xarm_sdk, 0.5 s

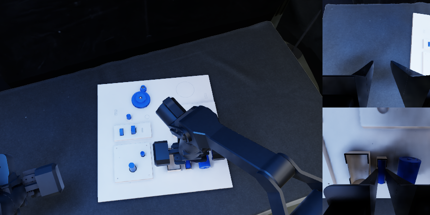R 324 -122 29, -1 0 -100, -20 -98 0, 10. L 362 267 157, 56 0 -83, 0 -100 0, 32. Camera 150 11 771, 42 -14 -90, -30 -95 0
right.set_servo_cartesian([324.2, -121.6, 28.7, 179.9, 0.5, -11.7])
right.set_gripper_position(101)
left.set_servo_cartesian([361.9, 267.1, 157.0, -180.0, -34.3, -0.2])
left.set_gripper_position(314)

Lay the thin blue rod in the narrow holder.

right.set_servo_cartesian([324.4, -122.0, 28.9, 179.8, 0.9, -11.7])
right.set_gripper_position(208)
left.set_servo_cartesian([361.8, 267.1, 156.9, -179.9, -34.3, -0.2])
